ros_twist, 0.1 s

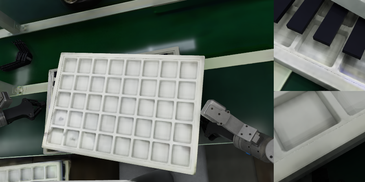R 225 -233 53, 46 60 -66, 79 -61 1, 0. L 337 350 23, 40 -67 -62, -86 -51 -1, 0. Camera 126 -213 755, 28 24 -93, -4 -96 -26

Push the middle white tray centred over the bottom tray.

right_twist: {linear: {x: 0.019, y: 0.116, z: 0.000}, angular: {x: -0.04, y: -0.02, z: 0.03}}
right_gripper: {position: 0.000}
left_twist: {linear: {x: 0.000, y: 0.000, z: 0.000}, angular: {x: 0.00, y: 0.00, z: 0.00}}
left_gripper: {position: 0.000}
